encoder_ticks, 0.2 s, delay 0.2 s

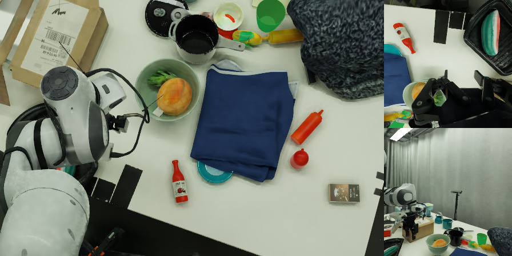R joints -3 2 26 -140 -8 141 22, 445 178 120, 2 -7 -100, -13 99 -7, 69. Camera 265 -114 1322, 20 8 -98, 35 -94 0
2013,2072,2344,454,1952,3656,2303,69

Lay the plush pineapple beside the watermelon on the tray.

1993,2149,2306,558,1895,3591,2348,68
